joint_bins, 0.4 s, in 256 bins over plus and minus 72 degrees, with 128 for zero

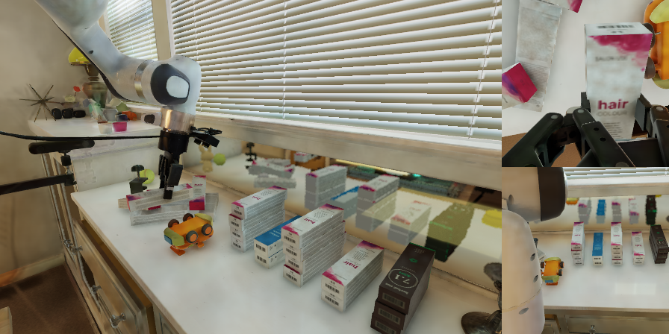R joints -8 18 29 -114 -2 117 -145, 500 207 117, -25 4 -97, -19 -98 1, 45. Camera 215 -469 388, 63 72 -28, 75 -66 -2

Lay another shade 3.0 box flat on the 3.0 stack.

123 118 128 120 134 128 129 15
